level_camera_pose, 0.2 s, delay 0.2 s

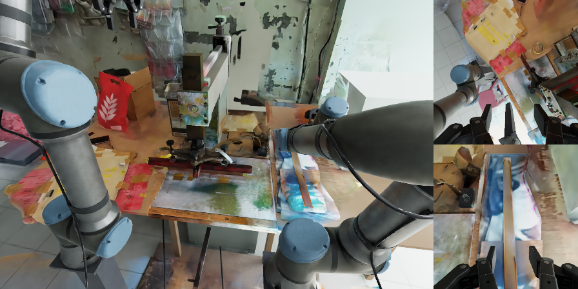R 391 559 811, 8 85 52, 99 0 -15, 51. L -256 72 692, -10 99 7, 59 1 81, 64. Camera 740, 0 55 83, 100 0 0
R598640453508585552599500485051 L436518423490599507559501581064

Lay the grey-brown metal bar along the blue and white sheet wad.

R597636451507587550599501485051
